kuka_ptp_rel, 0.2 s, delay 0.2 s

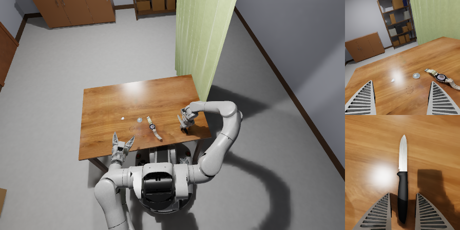R joints 27 -39 -142 -101 138 -34 -27, 489 -195 17, 14 5 -99, 34 -94 1, 55. L joints 155 -17 -4 -168 27 20 -28, 359 249 203, 92 -3 -38, -14 -95 -28, 119. Camera -197 -44 1367, 52 -4 -86, -5 -100 1

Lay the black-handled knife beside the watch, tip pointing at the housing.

R: PTP_REL {A1 -0.30, A2 -0.44, A3 0.46, A4 -0.04, A5 -0.62, A6 -0.44, A7 -0.08}
R: GRIP(36.9)
